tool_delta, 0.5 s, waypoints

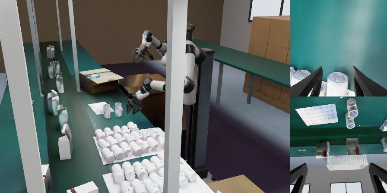R -72 468 2051, -54 81 -22, 33 -3 -94, 89. L -100 758 1756, -42 90 13, 83 32 46, 44. Camera 853, 0 34 94, 100 0 0

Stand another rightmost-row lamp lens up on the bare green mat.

L458492490482449509514
